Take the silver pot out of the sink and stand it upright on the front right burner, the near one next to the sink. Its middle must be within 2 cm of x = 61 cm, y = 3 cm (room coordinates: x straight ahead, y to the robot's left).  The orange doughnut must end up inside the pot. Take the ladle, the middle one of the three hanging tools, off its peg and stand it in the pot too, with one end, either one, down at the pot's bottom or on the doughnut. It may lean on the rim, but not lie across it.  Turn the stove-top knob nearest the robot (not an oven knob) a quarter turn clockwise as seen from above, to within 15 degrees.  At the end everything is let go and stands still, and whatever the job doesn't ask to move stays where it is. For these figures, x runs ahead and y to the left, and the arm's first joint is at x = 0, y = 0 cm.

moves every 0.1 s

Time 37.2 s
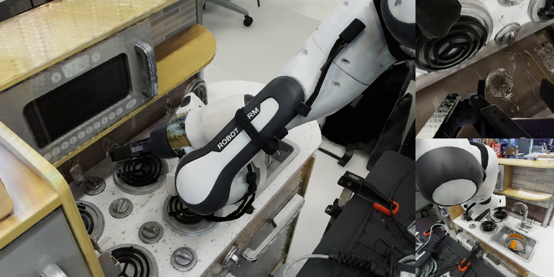C545 R452663398424559528440453435067e572559354

R496502519501505506500
R499503518500505505500
R501503518500505504500
R503502518501505504500
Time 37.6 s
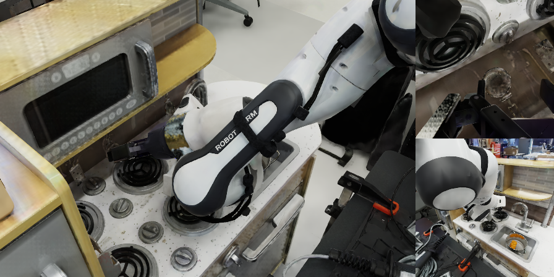C545 R451663399423557528441452435067e572562354

R503502518501505504500
R503502517501505503500
R503502515501504503500
R502502510501502502500
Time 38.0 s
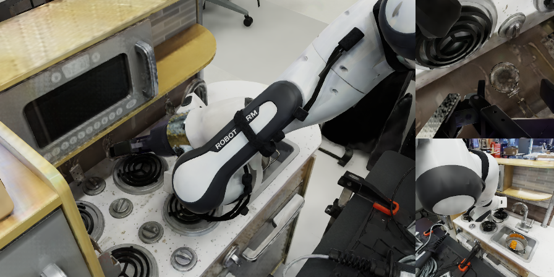C545 R451663402423556530440451437067e572564354

R500501504
hold
R498499499
R498498498
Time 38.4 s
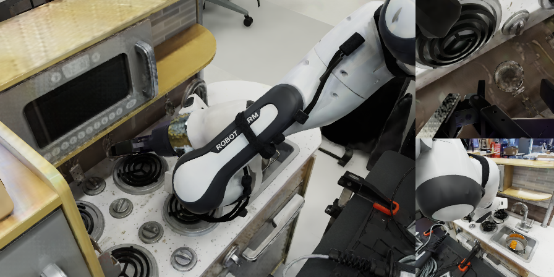C545 R452664403422554532440450437067e573566354

R499498498
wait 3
R497502500
R494504502
R487508505
R483512507500500500500
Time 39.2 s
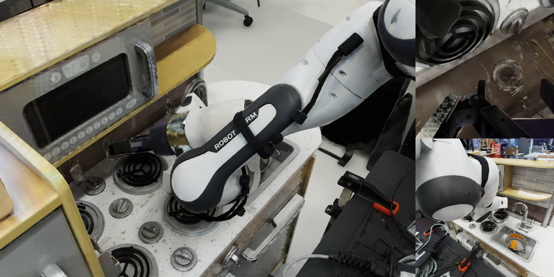C545 R450664404422554532440451436067e572567354

R481515507
R482515507
R485515507
R487514507
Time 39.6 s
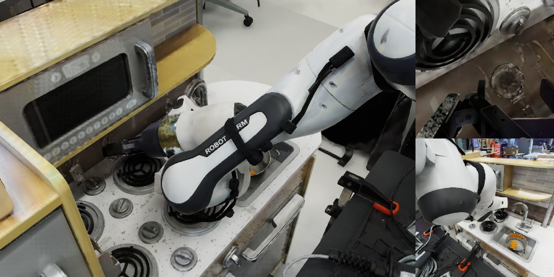C545 R446666405422554532441451436067e570571352

R489512507500501501500
R490510506
R491510506
R493509504499500500492
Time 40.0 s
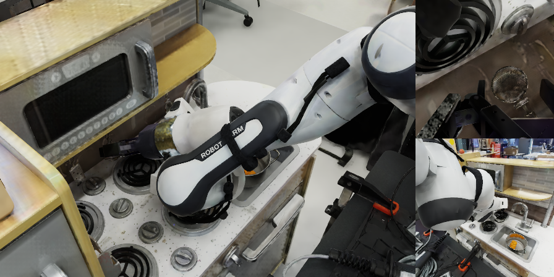C545 R444668406421552532441450436067e569576350

R495507503499500500492
R496506503499500499494
R497505502
R497505502
